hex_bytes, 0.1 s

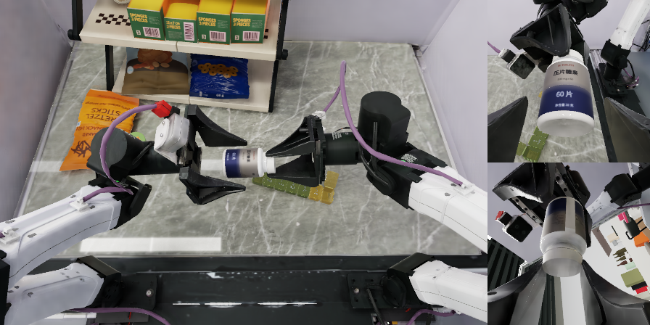R 59 475 241, -98 18 4, 13 84 -53, 38. L -1 483 243, 99 -16 -2, -2 -2 -100, 85. Camera 755, 1 89 45, 100 -2 0

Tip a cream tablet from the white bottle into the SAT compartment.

800800800800800800FFF8008008008008008007B0
